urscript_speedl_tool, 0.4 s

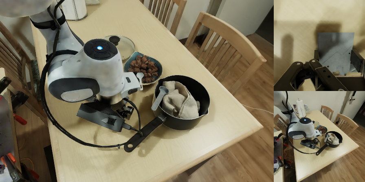R -57 575 324, 3 100 8, -93 0 36, 59. Camera 586, 3 79 61, 100 -4 0

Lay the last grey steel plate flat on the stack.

speedl(in_tool([0.000, -0.001, -0.015, 0.00, 0.00, 0.00]), a=5)
rq_move(120)
